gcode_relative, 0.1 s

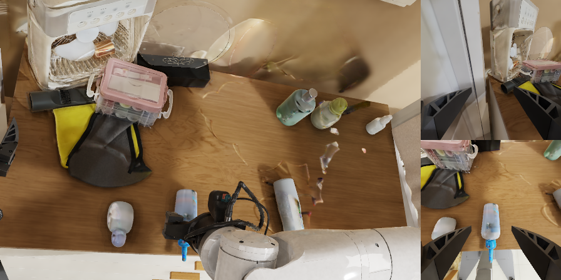R 321 -49 78, 48 0 -88, -1 -100 0, 77. L 463 330 99, 93 -21 -29, -23 -97 -3, 90. Camera 131 207 873, 39 -31 -87, 1 -94 34

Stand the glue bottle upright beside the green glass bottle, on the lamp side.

T1 G91 G1 X3.6 Y1.2 Z-11.4 A0.3 B0.2 C0.1 S77.4
